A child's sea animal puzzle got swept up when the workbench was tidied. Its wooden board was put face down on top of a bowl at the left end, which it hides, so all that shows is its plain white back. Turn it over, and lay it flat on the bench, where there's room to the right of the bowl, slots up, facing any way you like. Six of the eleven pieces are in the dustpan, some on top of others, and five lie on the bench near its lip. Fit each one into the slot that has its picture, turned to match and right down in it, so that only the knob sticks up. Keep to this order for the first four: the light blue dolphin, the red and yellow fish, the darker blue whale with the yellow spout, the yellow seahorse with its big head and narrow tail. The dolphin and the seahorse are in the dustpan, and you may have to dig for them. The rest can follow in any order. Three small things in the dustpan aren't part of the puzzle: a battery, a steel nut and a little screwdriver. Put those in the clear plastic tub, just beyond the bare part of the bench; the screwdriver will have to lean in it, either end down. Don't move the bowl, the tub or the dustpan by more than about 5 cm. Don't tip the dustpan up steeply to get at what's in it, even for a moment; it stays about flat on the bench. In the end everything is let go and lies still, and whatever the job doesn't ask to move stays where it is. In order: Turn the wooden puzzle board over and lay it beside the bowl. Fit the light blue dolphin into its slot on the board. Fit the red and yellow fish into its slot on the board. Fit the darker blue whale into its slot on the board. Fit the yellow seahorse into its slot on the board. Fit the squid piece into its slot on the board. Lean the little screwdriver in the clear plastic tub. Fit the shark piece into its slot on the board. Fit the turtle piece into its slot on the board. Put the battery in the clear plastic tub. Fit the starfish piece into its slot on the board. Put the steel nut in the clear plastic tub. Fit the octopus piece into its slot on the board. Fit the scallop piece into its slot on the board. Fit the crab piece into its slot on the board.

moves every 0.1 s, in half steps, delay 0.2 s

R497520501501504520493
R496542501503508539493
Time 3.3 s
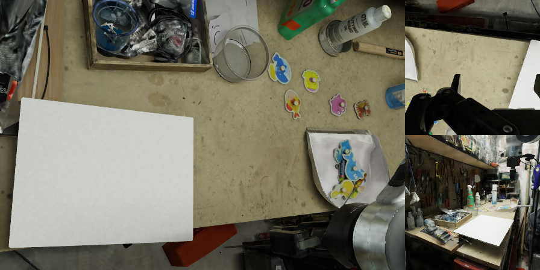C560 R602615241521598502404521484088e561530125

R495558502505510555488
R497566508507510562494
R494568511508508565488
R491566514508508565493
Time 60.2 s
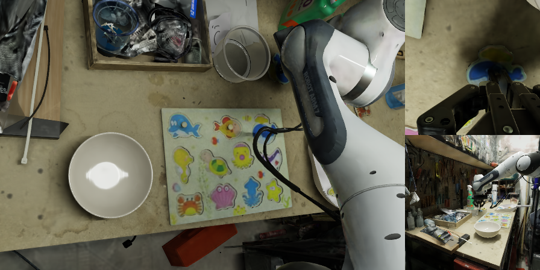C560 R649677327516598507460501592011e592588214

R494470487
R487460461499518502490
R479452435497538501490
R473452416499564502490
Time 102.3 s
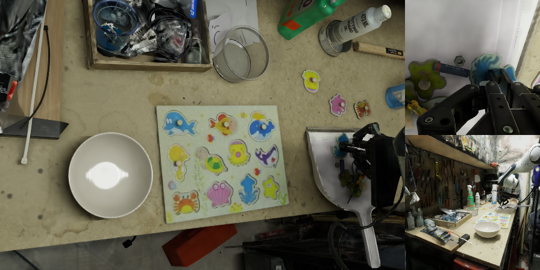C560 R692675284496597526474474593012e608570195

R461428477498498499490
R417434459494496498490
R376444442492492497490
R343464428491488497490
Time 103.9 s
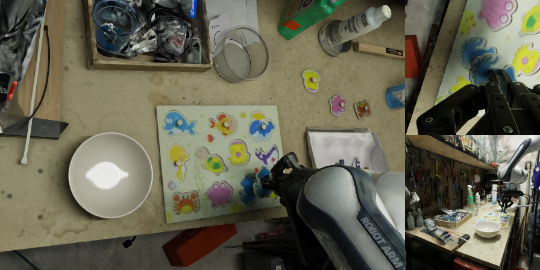C560 R623668259492599514456484588012e575535172

R508518501502500494490
R510510508502500494490
R511506510504500495490
R511506510504500495490
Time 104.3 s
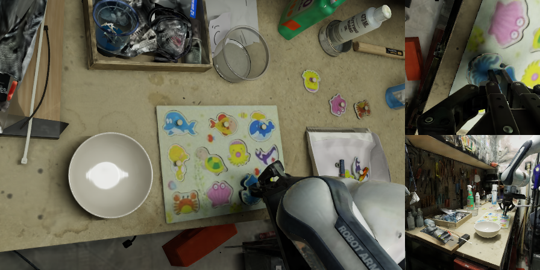C560 R622671257493599513456485588012e574535172

R511506510504500495490
R508506507
R505506504
R503504503
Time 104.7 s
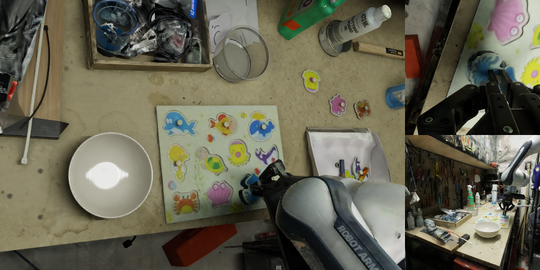C560 R623672258494599515456484588012e575535172

hold
hold
hold
hold
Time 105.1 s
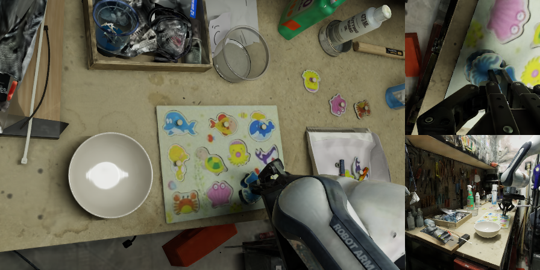C560 R623672258495599515455484588012e575535173

hold
hold
hold
R498504499498498499490
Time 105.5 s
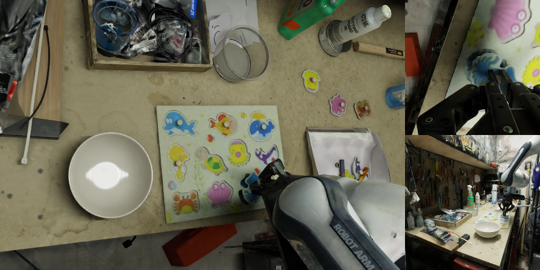C560 R623672258495599515456484588012e575535173

R496508499
R496512499
R499514497
R501514498
R501512498
R501508498
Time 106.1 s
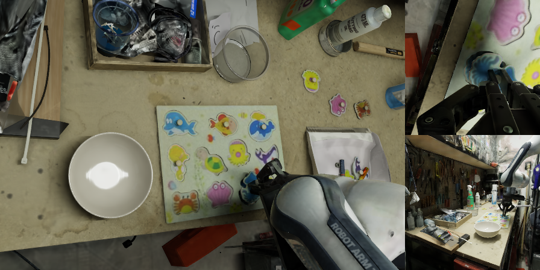C560 R623673258495599515455485588012e575535173

R501506498
R501504498
R501504498
R501504498
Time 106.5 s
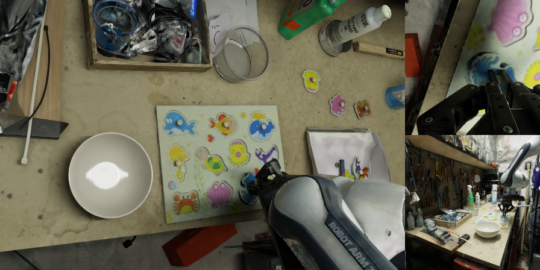C560 R623674258495599514455485588012e575536174

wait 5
R502504501
R502506501
R502506501
R503504499
R503502497
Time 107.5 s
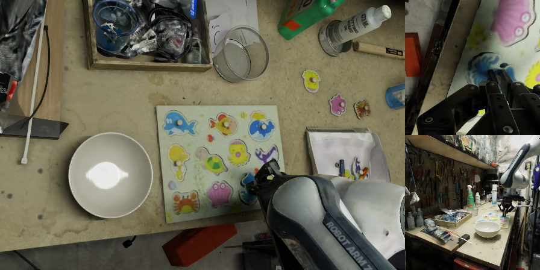C560 R623675258495599514455485588012e575536174

R503500492
R505500487
R506500483
R508498479
R506498477
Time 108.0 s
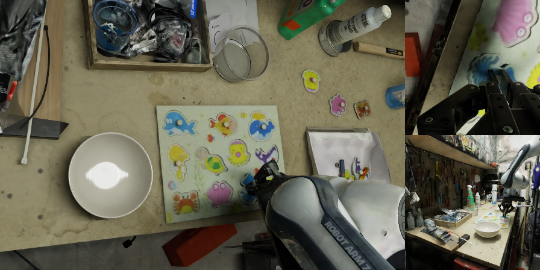C560 R623675258495599514454485588012e576536175

R505498474
R505498474
R503498475
R503498475
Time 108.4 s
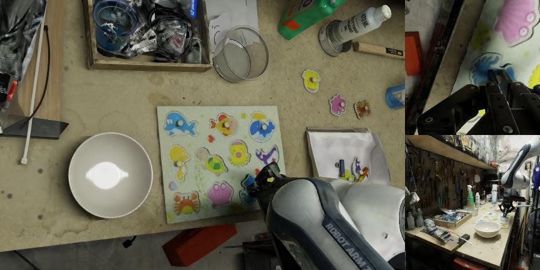C560 R624675257496599514454485588012e576536174

R502498477499504502521
R501498479499504502521
R501494481499504502520
R501488485502502501512
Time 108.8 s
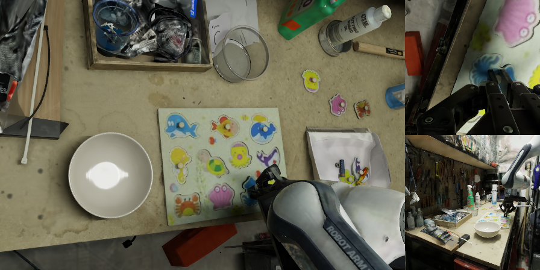C560 R624676255496599514454486588020e576536174

R500472489
R500458489
R517440494
R536428496
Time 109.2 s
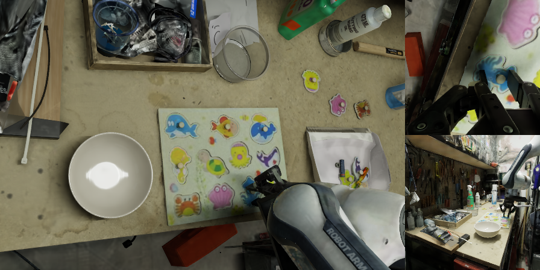C560 R625675255496599514455486588032e575535173

R580432502497496501500
R619442512496494501500
R652458522492488499500
R666476529490486498500
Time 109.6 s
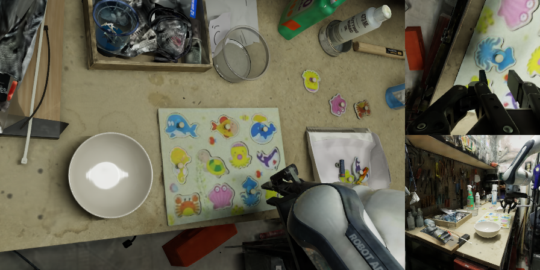C560 R633666255498599515453485587032e576535171

R674494538488482498500
R673504544488480498500
R675510547487480500500
R676510548487478500500
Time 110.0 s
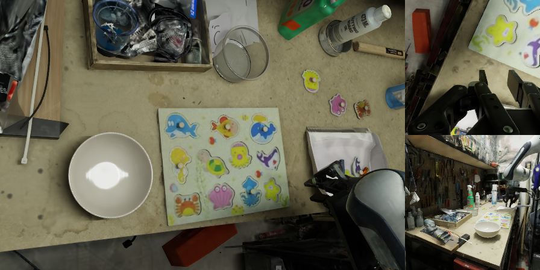C560 R661661258501599511445491583032e585541177

R678510548488478498500
R681510547488480498500
R676514548490482498500
R675518547492482499500
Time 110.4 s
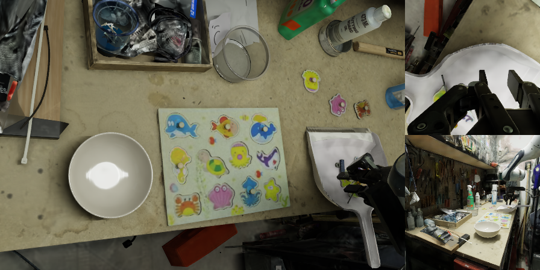C560 R682662262503600507437496578032e596552185

R651528542493486502500
R629536539493488502500
R588544534496492501500
R557548530
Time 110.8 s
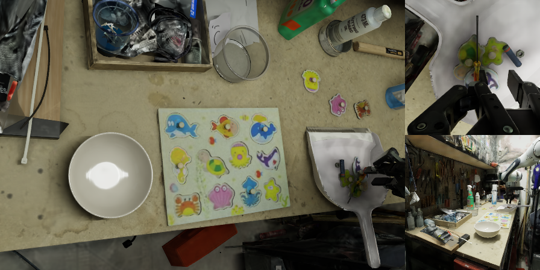C560 R704664266503600503432500573032e608568192

R530540522
R516530514
R510518508
R507512505
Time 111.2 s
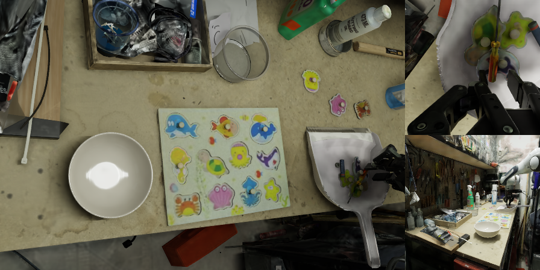C560 R710672269505600502430502572032e614580195

R507510505
R507510505
R505510504
R505510504
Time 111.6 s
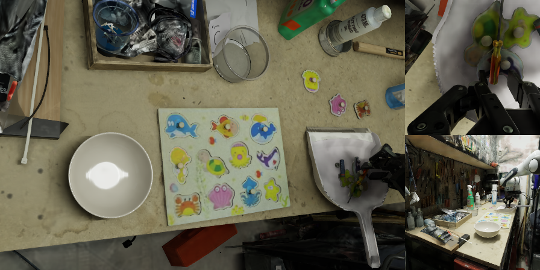C560 R711675270505600502430502572032e615583195

R505506504
R505502504
R505500504
R503498503
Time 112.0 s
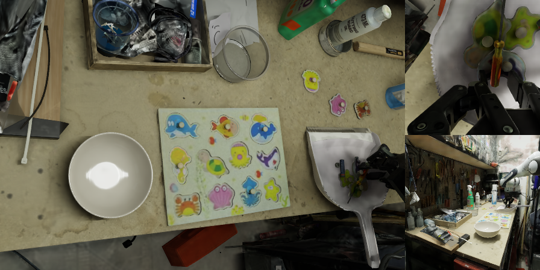C560 R711676270505600502430502572032e615585196

R503498503
R503498503
hold
hold
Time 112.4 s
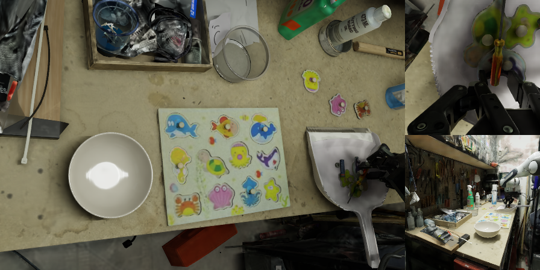C560 R711676270504600502430501572032e616585195

hold
hold
hold
hold
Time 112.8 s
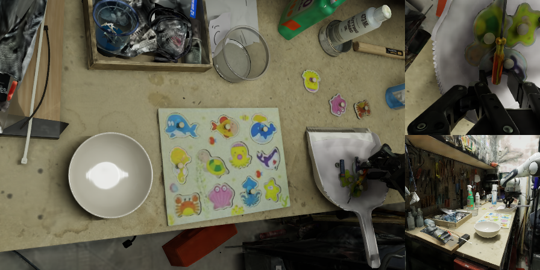C560 R712676270503600503430500572032e617587195

hold
hold
hold
R499498497500500500468
R499498497500500500468
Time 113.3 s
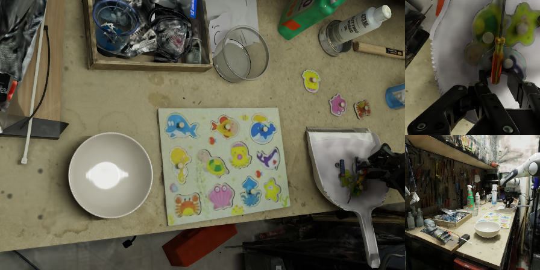C560 R712676270503600503430500572032e617587195

R499498497500500500471
R498498499500500500481
R499498497500500500490
R499498497500500500491
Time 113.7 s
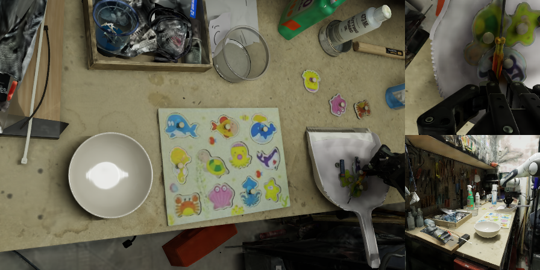C560 R712676270503600503430500572010e617587195

R498498499500500500491
R499500497
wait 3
R496484501
R494468504
R475450521
R457438535503500499491
R438440552504502495491
R426448558507504492491
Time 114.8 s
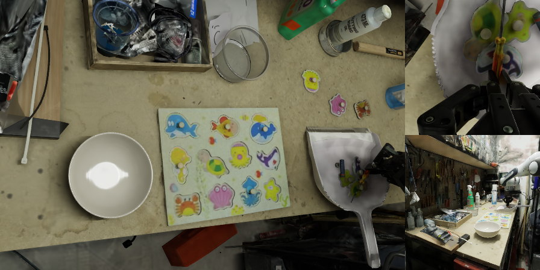C560 R711671272504600504429500571010e615584195

R420456560508506490491
R436470540505508491491
R438472537506508489491
R439472537509508486491
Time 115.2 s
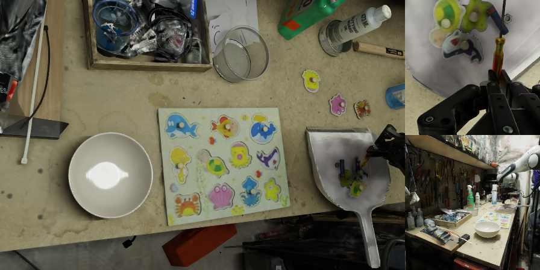C560 R701664283508599508429500570010e609576197

R435470544512508485491
R442474536509508488491
R439474537511508487491
R440472542512510485491
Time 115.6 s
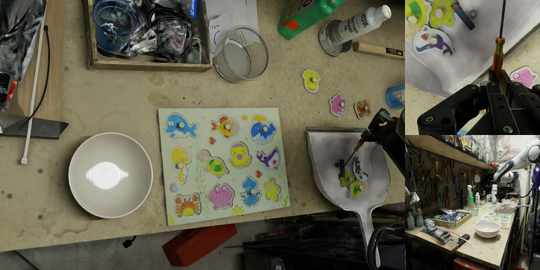C560 R693660291514598513429501570010e603569198

R436470547515510482491
R445474535512510485491
R442474536512508485491
R443472539514510484491
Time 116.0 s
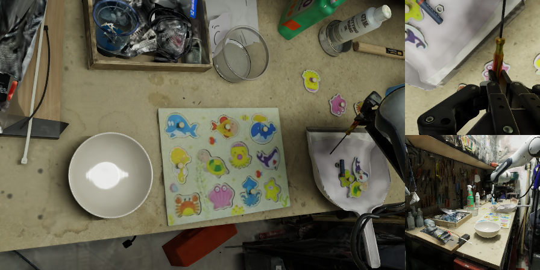C560 R684656299521596519430501571010e596563198

R438470548517510483491
R448474538514508486491
R445474539514508486491
R446472544514508484491
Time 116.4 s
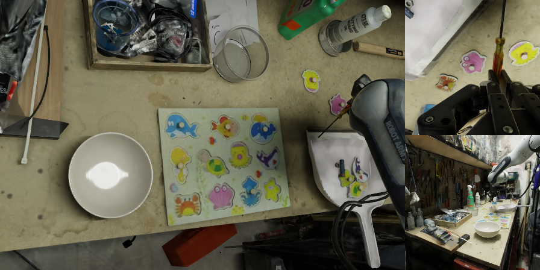C560 R675653307528593525431502572010e590559199

R439470550517510483491
R446474542516508487491
R444474543516508487491
R447472547516508485491
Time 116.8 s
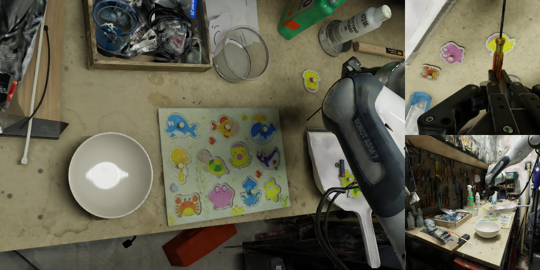C560 R666649315536588530432503573010e584557200

R442470553519508483491
R449476545516506487491
R444476548515506488491
R445476552517506489491
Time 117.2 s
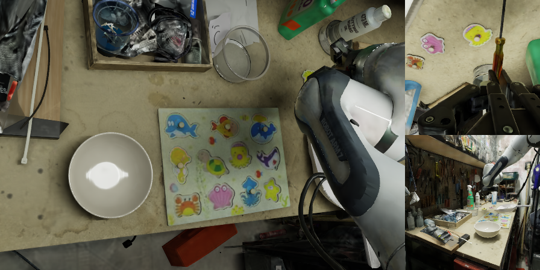C560 R658646322543583535433503574010e577557202

R441474562517506487491
R450480554515506488491e449516524
R449486558515506488491e447524529
R446488565515504488491
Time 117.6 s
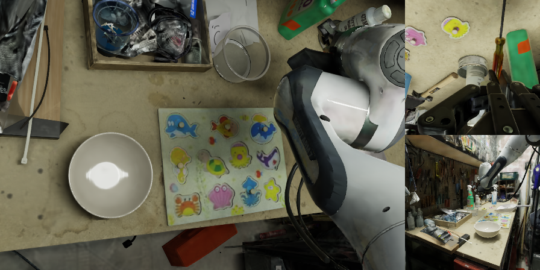C560 R649642329548579539434502575010e571557204

R439486573516504487491
R454488566515504488491
R454500562513504488491
R453512557512502490491
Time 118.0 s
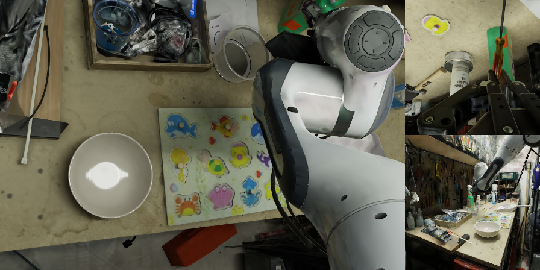C560 R639641335551575542435502576010e564559207

R461528541512502491491
R468540529509502493491
R476546514508502495491
R479548505508502496491
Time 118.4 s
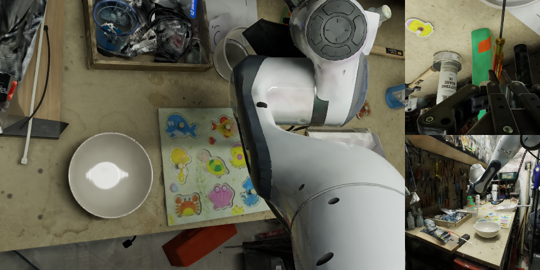C560 R633645339554572544435502576010e558562209

R479544499507502498491
R479538499507500498491
R479530499505500498491
R480524501505500498491
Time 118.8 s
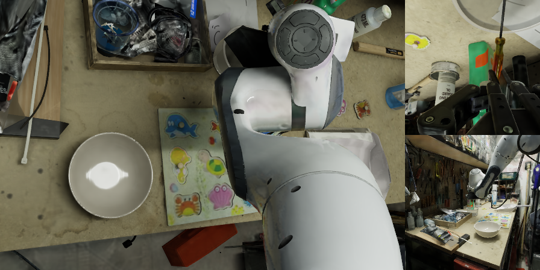C560 R631652338555571544436502577010e555564211

R482518504507500498491
R485516505507500498491
R487512506506500500491
R487512506
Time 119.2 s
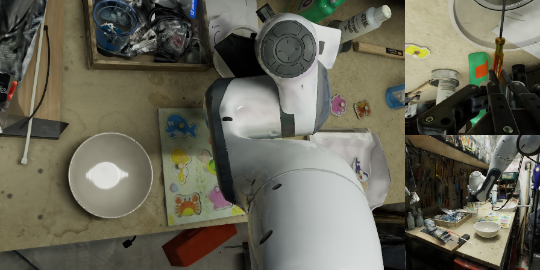C560 R629656336555571544436502576010e553565212

R486512508
R486510510505502498491
R488506510505502498491
R489502513507500498491
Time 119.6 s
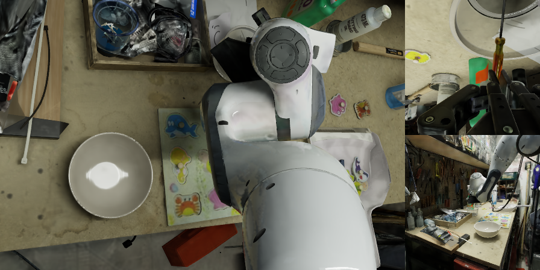C560 R628658335554571544436502577010e552566212

R491500514507500498491
R493498512506500500491
R493496512
R494498511
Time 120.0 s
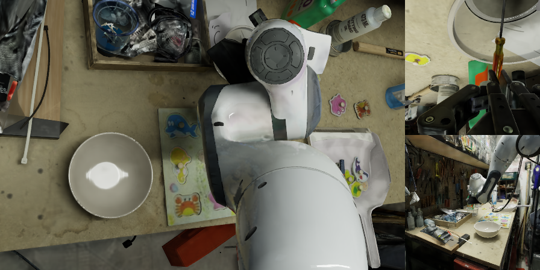C560 R627659335555571544436501577010e552566212

R497498509
R499500508
R500500506
R502498505
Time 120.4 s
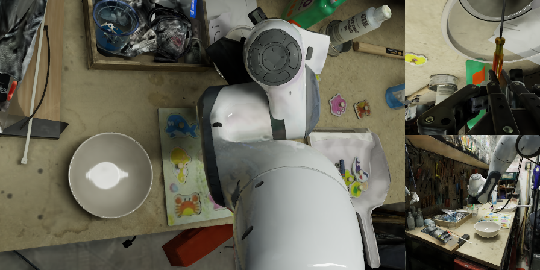C560 R626659336555570546436500577010e551567212

R502496505
R502496505
hold
hold
hold
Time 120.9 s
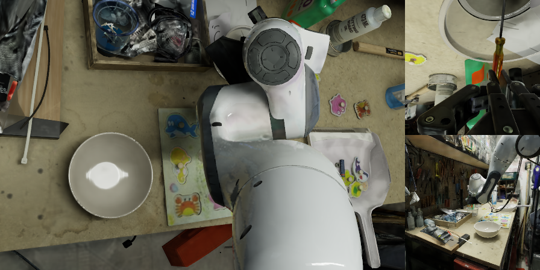C560 R626658337555570546436500577010e551567213

hold
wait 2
R503500499498500499514
R501500498498500499510
R501502498498500499510
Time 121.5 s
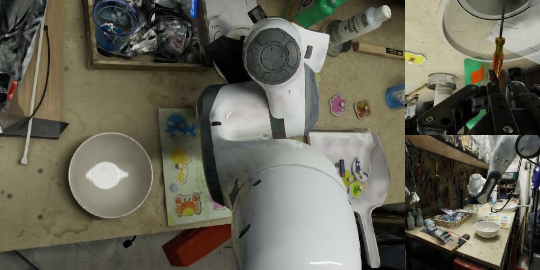C560 R627659337555570546436500577010e551567213

hold
hold
hold
hold
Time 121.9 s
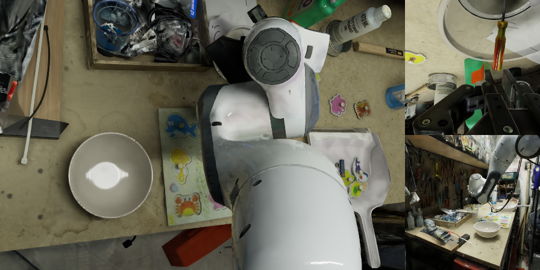C560 R627659337555570546436500577019e551567213

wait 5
R496496499
R494490498
R489476494
R485460488
R480442480
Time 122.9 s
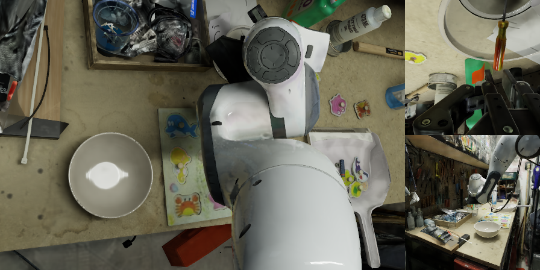C560 R627658337555570546436500577019e551567212

R474426471
R487418461
R501418451
R541440423497506514500
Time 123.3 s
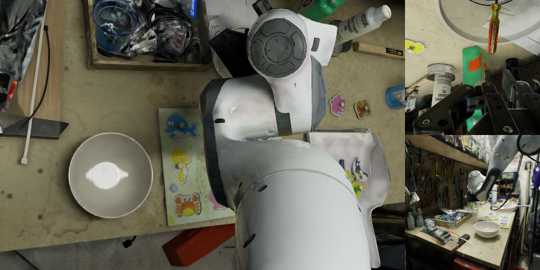C560 R625649338556568547436501577019e551563210

R573462399496510522500
R598488383496516533500
R605504377495520543500
R598512378495524549500
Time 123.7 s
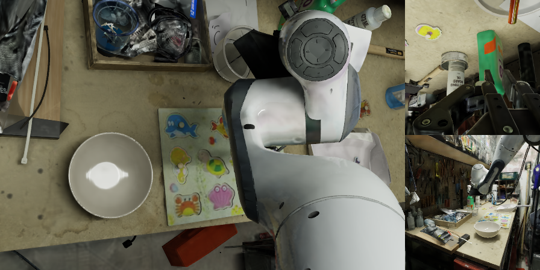C560 R640642327555573541442497582019e559555204

R589514386496528552500
R580516391495530554500
R576518398495532554500
R579518406493536553500
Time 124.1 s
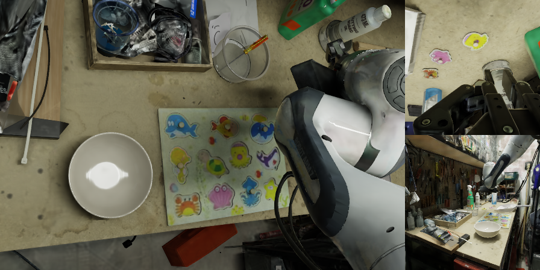C560 R657645311545584531457489590019e571551199

R586520412492538550500
R590522418491538548500
R596526424490540545500
R603534429489540541500
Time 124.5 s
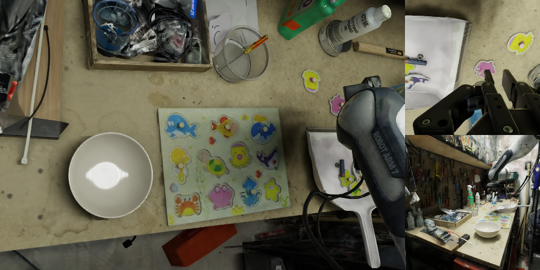C560 R673646294528594518481487597019e582551195

R608540433488538538500
R607542439488536534500
R607542446489534530500
R594538460492528523500
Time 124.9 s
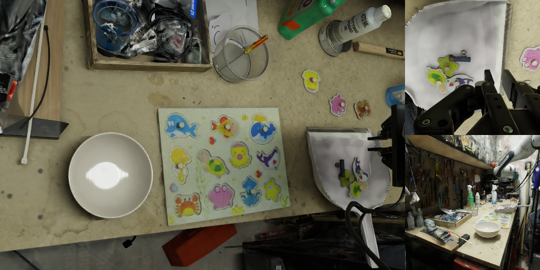C560 R689650277511599505503494600019e593558196

R580534474496524518500
R559528490498516512500
R545522499501512509500
R525516513502508505500
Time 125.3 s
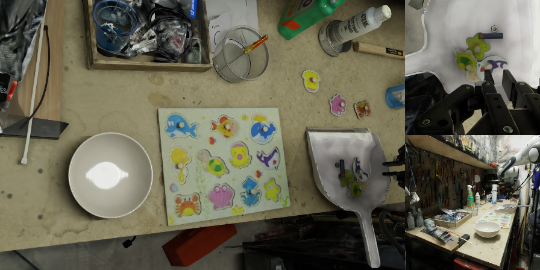C560 R703654267502600498515502599019e605569197

R510510521505506504500
R500508523505506504500
R494506523507504505500
R492504521507504505500
